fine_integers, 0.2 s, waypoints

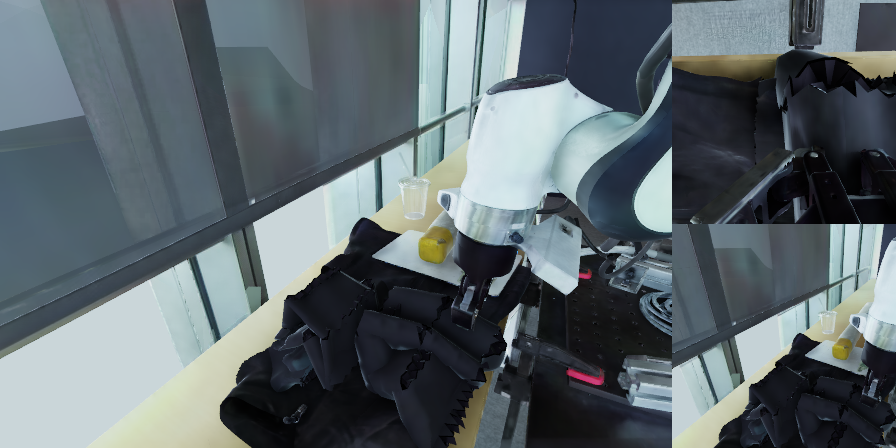R 424 162 80, 10 -1 -99, -1 100 -1, 22. Camera 341 578 444, 54 -73 -41, -82 -56 -9
42421,16165,8038,-149,30392,-128,2170

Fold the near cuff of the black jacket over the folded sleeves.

42397,16157,9705,-146,30259,0,17
